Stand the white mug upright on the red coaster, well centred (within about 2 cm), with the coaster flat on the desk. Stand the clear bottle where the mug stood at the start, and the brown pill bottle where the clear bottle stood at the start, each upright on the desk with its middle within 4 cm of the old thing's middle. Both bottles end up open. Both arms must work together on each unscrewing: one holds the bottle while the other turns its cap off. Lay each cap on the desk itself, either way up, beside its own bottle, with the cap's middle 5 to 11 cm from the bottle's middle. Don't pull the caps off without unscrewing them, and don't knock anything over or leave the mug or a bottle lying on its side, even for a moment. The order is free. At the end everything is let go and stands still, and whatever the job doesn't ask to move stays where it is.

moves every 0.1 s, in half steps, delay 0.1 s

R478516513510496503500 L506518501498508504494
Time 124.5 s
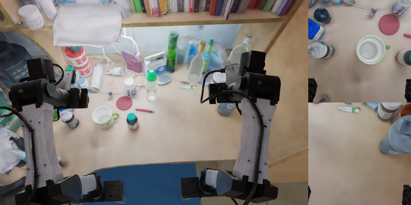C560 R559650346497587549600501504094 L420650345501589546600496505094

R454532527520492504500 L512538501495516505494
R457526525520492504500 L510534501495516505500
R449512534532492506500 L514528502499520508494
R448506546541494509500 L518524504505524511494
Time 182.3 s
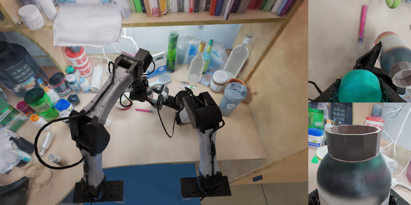C560 R485698385406495535535488593056 L481679363511599513505487599039

R524568551461480489490
R513574522461484491490
R506580501469488492490
R503574490476492495490
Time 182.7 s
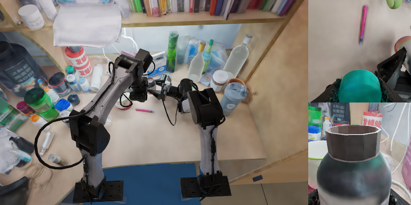C560 R489701395404500528528495596056 L481679362511599512505487599039

R505570495482494496490
R506560499486498496490
R506546499490498497490
R506528501492498497490
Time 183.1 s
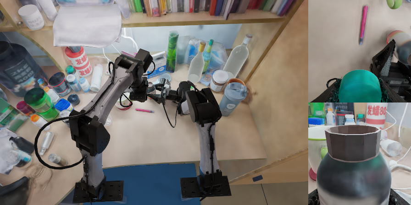C560 R488710394403503526526501597056 L481679362511599512505487599039

R506524501
R506524499
R508532499494500499490
R508536497494500499490
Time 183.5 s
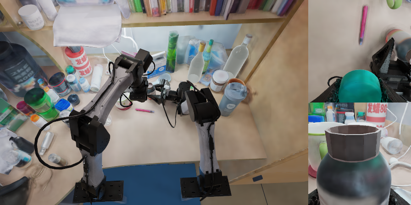C560 R488712394403504525525501597056 L481679362511599512505487599039

R508532499
R508520501
R508512501
R508512499
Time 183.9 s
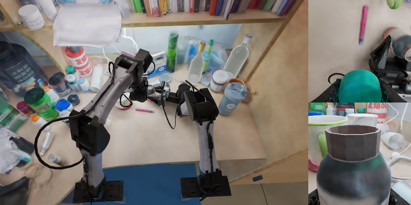C560 R488716394403504525525501597056 L481679362511599512505487599039

R508512499494500499490
R508512499494500499490
R508512499494500499490
R508512499494500499490
R506512499
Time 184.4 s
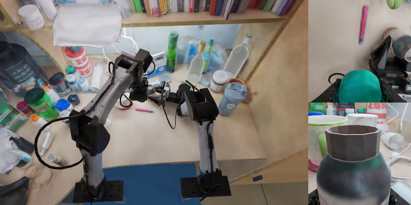C560 R489716394403504525525501597056 L481679362511599512505487599039

R502512498
R500510498
R500510498
R500510498
R500510498
R500510498
R500510498
R500510498
R500510498
R500510498
R500510498
R500508498496500500521
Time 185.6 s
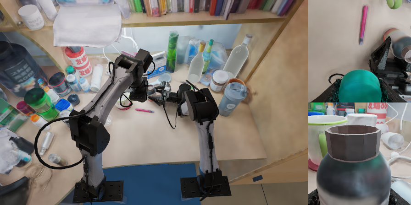C560 R489716394403504525525501597056 L481679362511599512505487599039

R500508498496500500521
R500506500498500500516
R500486502
R500478504508500501500
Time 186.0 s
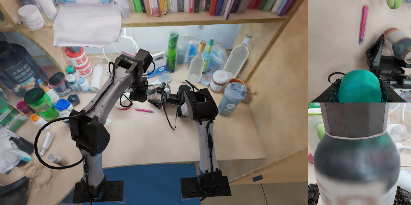C560 R489720393403506524525506597076 L481679362511599512505487599039

R500478504508500501500
R500480504508500501500
R500480504508500501500
R516474498506500497500
R531466494505500495500
R554456485503500488500 L498474498
R569448478502498486500 L497450496
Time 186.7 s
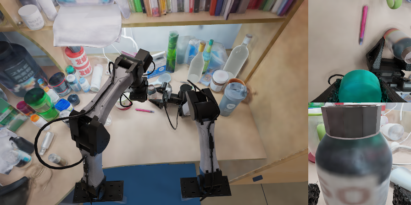C560 R492718393404507526526505596076 L481679362511599512505487599039

R551460476499496488500 L495448493
R547470463495500489500 L504470497500502502490
R545480447487504488500 L511506495493504505490
R552476436485508488500 L520514502495506505490
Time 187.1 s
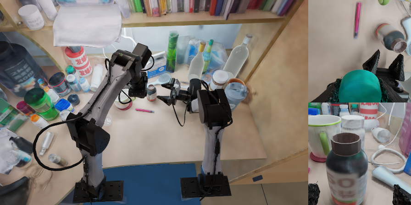C560 R503710392405513529530502595076 L481672363513598516504483598039

R542472455491506491500 L524514505498506504490
R538468452493510491500 L535538510498508504490
R535476442489512493500 L544560520498508504490
R541474426485516490500 L553580531500510504490
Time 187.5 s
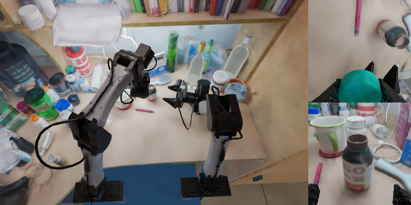C560 R511705385408518534535505594076 L484672363513598516507483598039

R534474450491512491500 L545578530499508506490
R534472452493514491500 L546580534501506504490
R535480442489516491500 L550578538508506501490
R541480426485518492500 L555588541510508501490
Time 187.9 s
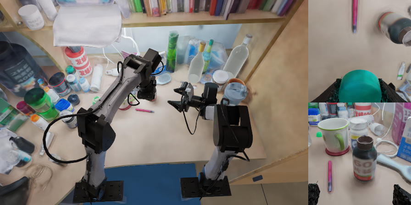C560 R517699376411522540542506590076 L490681365514598515511483598039

R533482446489514493500 L544576536508506503490
R531482445491514493500 L547578540510506501490
R532490435487516494500 L547582540512506499490
R540486422485518494500 L553594541514506500490
